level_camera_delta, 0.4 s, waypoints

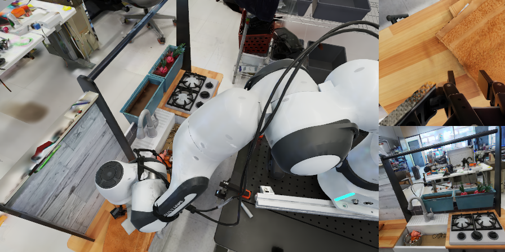R -208 827 199, -5 100 2, -70 -2 -71, 37. Camera 1021, 0 83 56, 100 0 0

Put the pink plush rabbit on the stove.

R552496619502563509501
